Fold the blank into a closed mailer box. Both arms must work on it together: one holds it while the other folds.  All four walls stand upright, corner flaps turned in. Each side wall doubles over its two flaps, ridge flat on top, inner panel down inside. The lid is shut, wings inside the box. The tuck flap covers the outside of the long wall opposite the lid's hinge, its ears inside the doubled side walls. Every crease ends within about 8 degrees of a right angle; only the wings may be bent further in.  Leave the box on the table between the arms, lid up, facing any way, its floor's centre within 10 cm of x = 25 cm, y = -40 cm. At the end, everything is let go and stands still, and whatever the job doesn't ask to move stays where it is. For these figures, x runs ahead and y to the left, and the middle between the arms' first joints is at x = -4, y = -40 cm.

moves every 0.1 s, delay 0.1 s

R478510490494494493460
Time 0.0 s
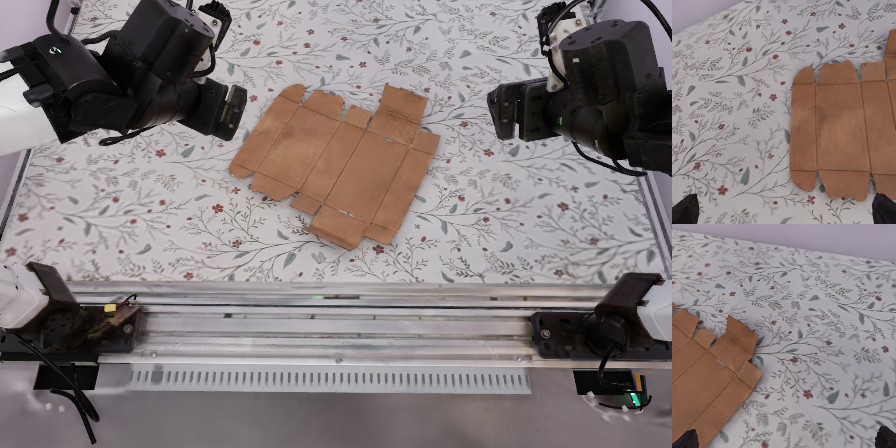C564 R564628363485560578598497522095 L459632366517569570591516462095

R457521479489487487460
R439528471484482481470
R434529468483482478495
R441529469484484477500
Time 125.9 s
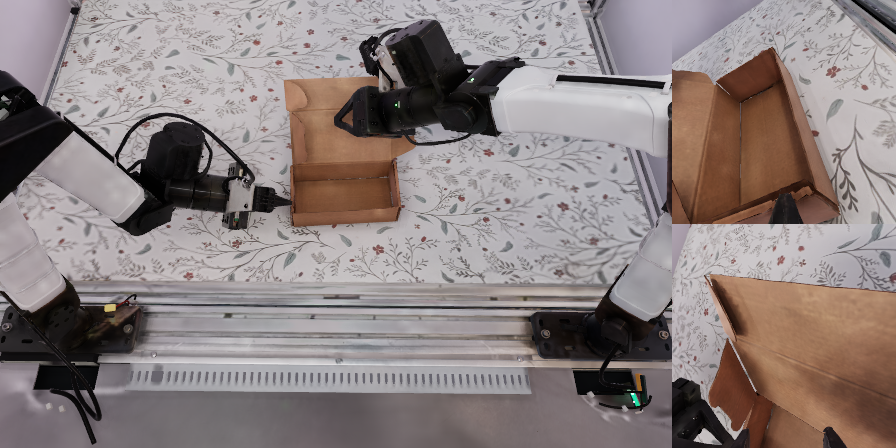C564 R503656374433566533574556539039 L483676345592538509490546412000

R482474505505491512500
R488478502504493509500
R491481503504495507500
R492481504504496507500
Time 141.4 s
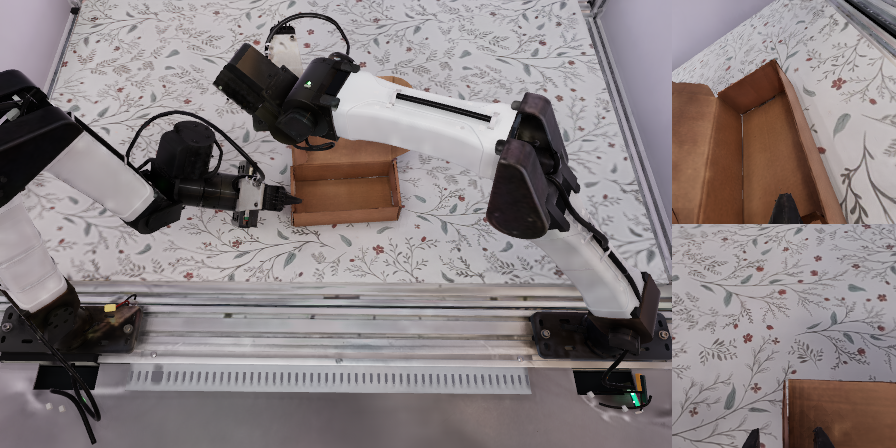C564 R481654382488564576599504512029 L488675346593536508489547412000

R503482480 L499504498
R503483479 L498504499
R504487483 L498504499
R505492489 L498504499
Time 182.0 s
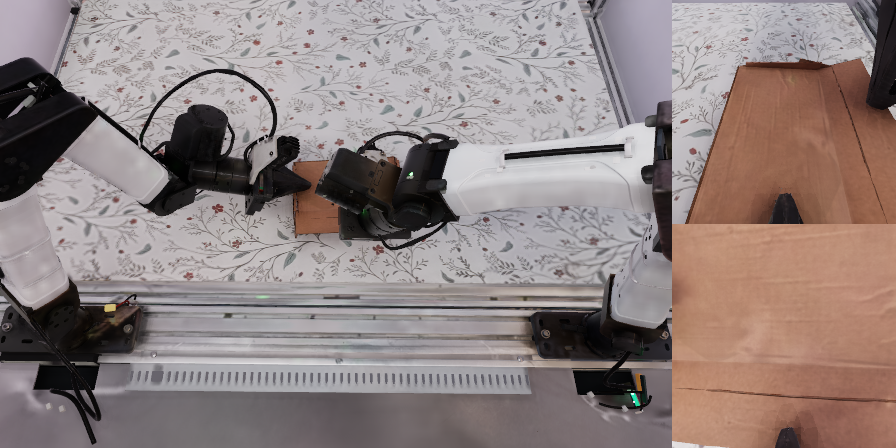C564 R511675336479592534598519509000 L491675353593536509509501400000

L499503500
L499503500
L499503499
L499503499
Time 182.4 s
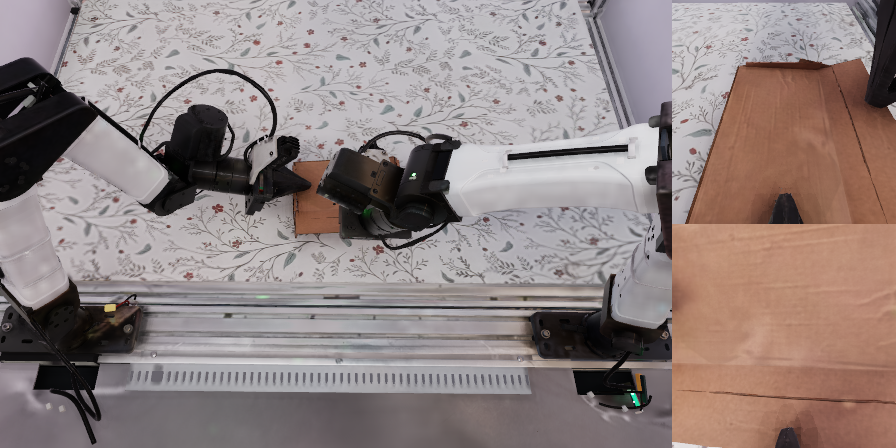C564 R511675336478591535598520508000 L491675353593536509509501400000

L499503500
L499503500
R502503499502500500500 L499503500
R502505498504501500500 L499503500
R502506498507501500500 L499503500
R499505499509502501500 L499503500
R497505500510502501500 L499503500
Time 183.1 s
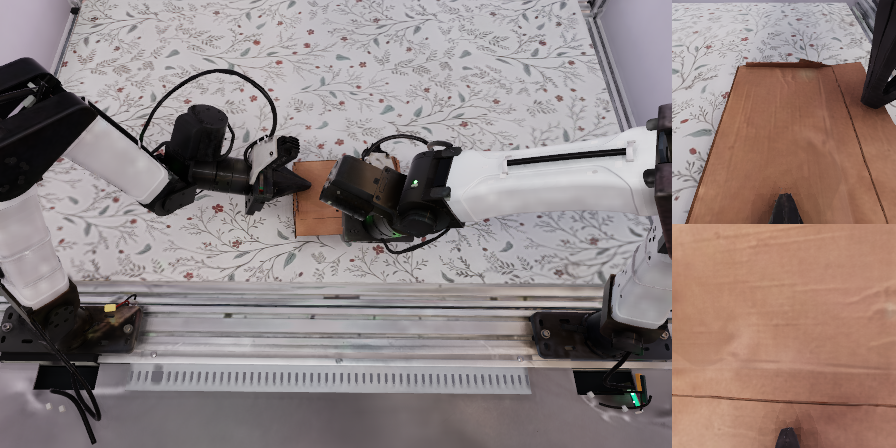C564 R512677336479590538598519508000 L491675353593536509509501400000

R497505502510502501500 L499503500
R497505503511502502500 L499503500
R497507504511502501500 L499503499
R498508505511502501500 L499503500
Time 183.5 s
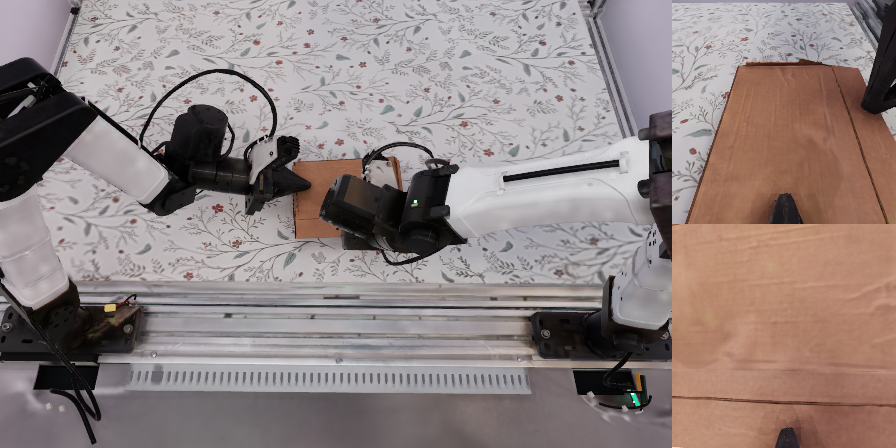C564 R512678336479586546598520508000 L491675353593536509509501400000

R497508506510502501500 L499503500
R497508506509502500500 L499503500
R498509505508502500500 L499503500
R499509504506502499500 L499503500
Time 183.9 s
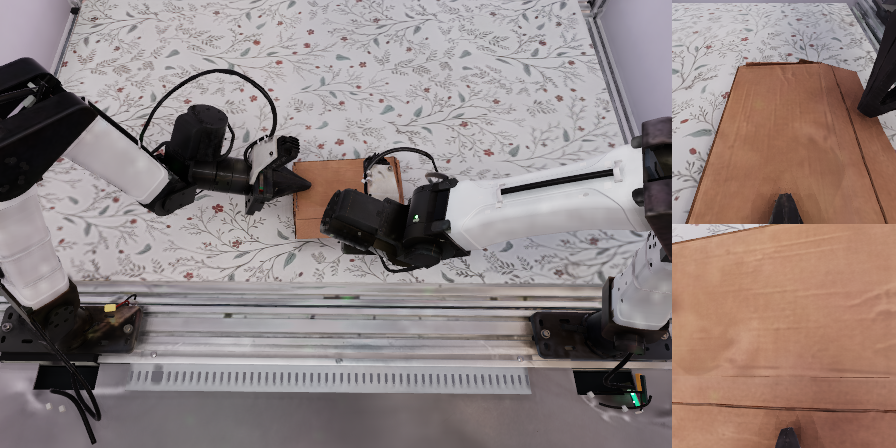C564 R511678337477581554597522509000 L491675353593536509509501400000

R500511502504501498500 L499503500
R500511500502501497500 L499503500
R501512500501500497500 L499503500
R501513499501500496500 L499503500
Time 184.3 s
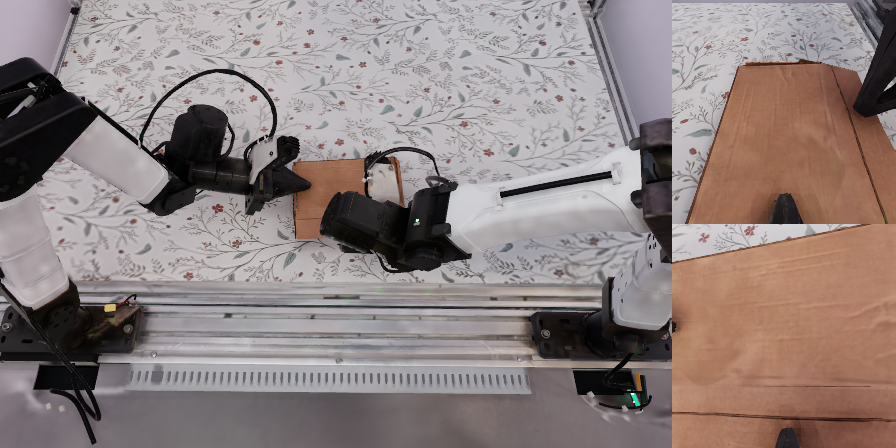C564 R511678338477578558597523508000 L491675353593536509509501400000

R501511498500500496500 L499503499
R501511498499500497500 L499503499
R501510498497500498500 L499503500
R501509498496499498500 L499504500
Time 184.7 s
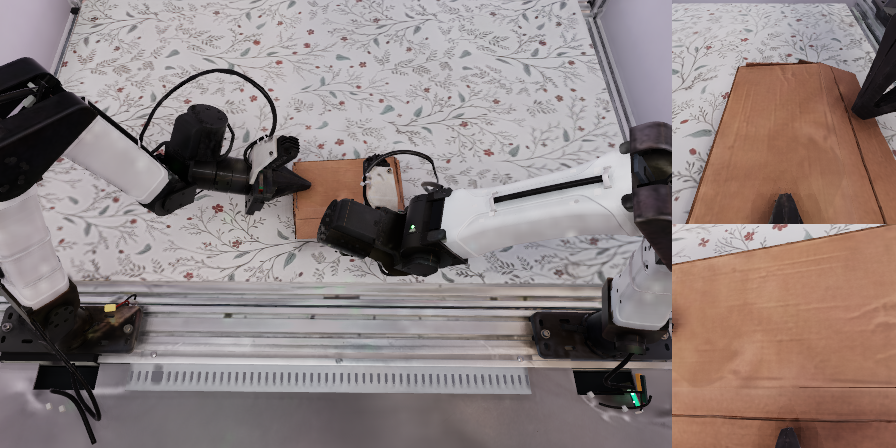C564 R511678339478576561597521509000 L491675353593536508509500400000

R501509497496499498500 L499504500
R500509496496499498500 L499504500
R500509496496499498500 L498504501
R501509497496499498500 L498504501
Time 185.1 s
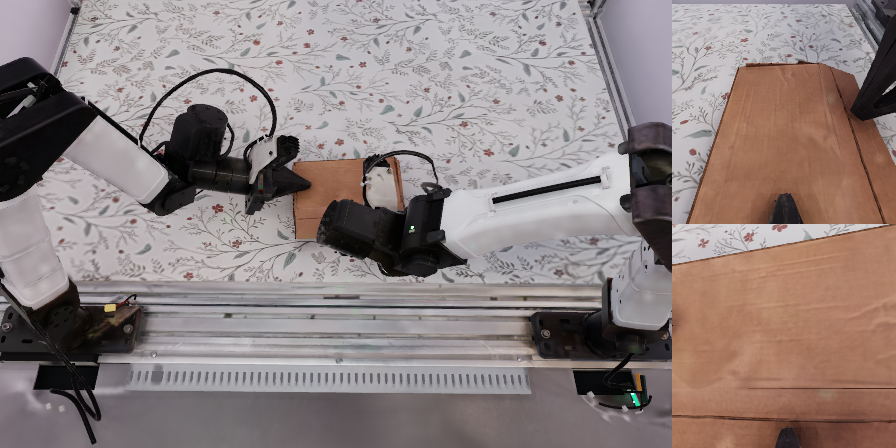C564 R511678339478576561597521508000 L491675353593536508509500400000

R501509497496499498500 L498504501
R501509497495499499500 L499504500
R501509496495499499500 L499504500
R501509497495499499500 L499504500
R500509495495499499500 L498504501
R500509495495499498500 L498503501
R500510494495498499500 L498501501
R500511494496499498500 L499500500
R500511493495499498500 L499498500
R500511494495499499500 L499498500
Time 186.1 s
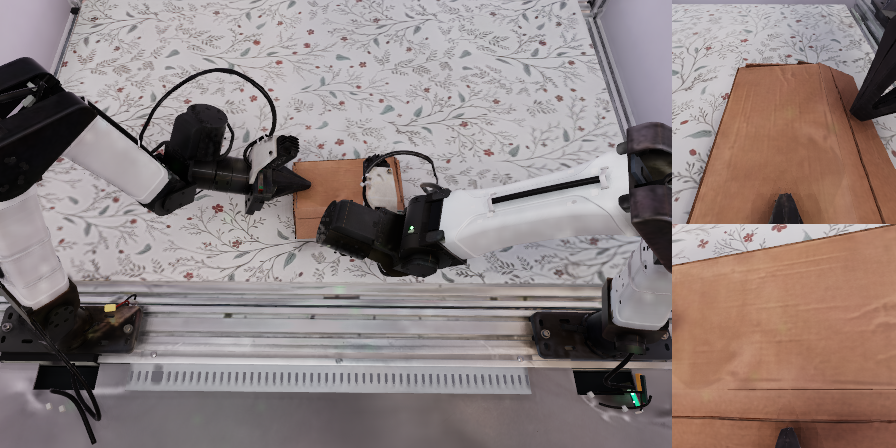C564 R511678339479576562597521508000 L491675353593536508509500400000

R501510494495499499500 L498499501
R501510494495498498500 L498500502
R501510494495498498500 L498500502
R501510494495498498500
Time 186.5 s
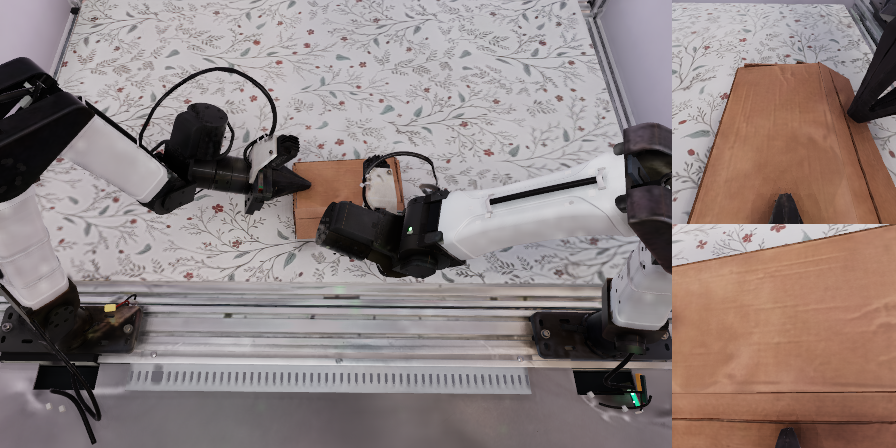C564 R511679339479576562597521508000 L491675353593536508508499400000

R501509494495498498500
R501509494495498498500
R501509494495498498500
R501509494495498498500
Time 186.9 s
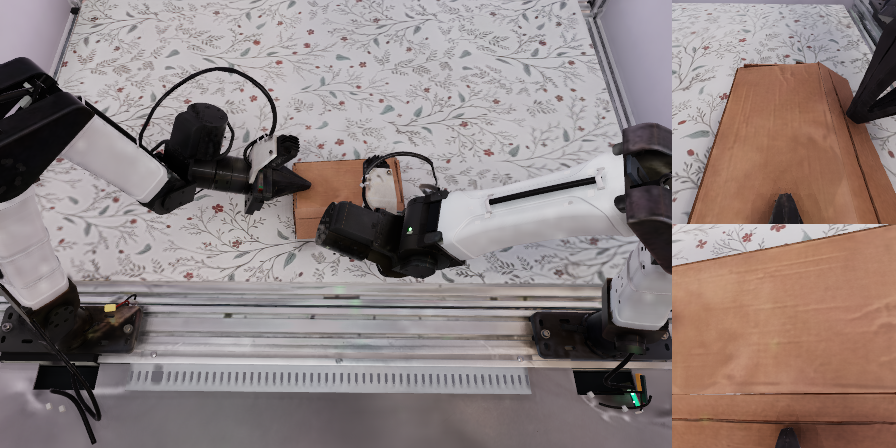C564 R511679339479576562597521508000 L491674353593536507508499400000

R501508495496499498500 L499500502
R502507495496499498500 L499499502
R501497499 L500497503
R499490502 L500497503
